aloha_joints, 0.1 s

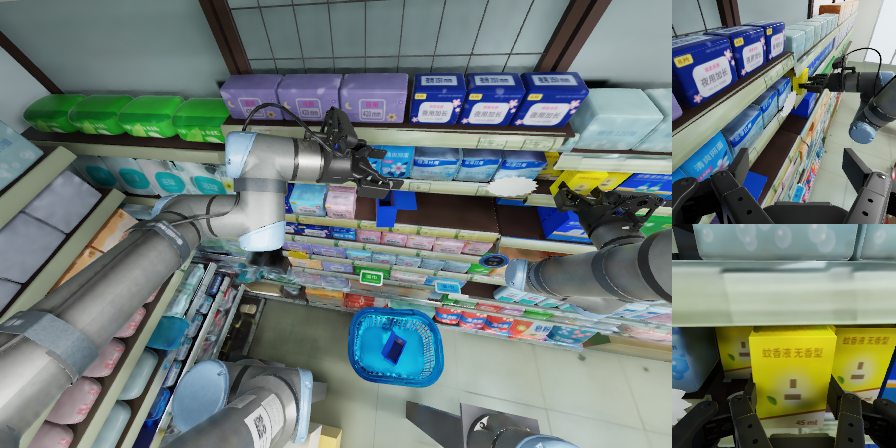R joints -98 -123 -128 59 98 -3, 618 -494 207, 98 -1 -20, -1 -100 1, 63. L joints -84 -77 -126 -31 30 49, 461 -9 382, 39 -83 -41, -91 -42 0, 87. Camera 68 1 765, 53 18 -83, 19 -98 -10
[-1.464, -1.347, -2.201, -0.533, 0.532, 0.854, 1.00, -1.714, -2.141, -2.231, 1.024, 1.708, -0.047, 0.72]

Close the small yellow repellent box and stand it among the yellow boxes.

[-1.464, -1.347, -2.201, -0.533, 0.532, 0.854, 1.00, -1.713, -2.149, -2.220, 1.018, 1.707, -0.046, 0.27]
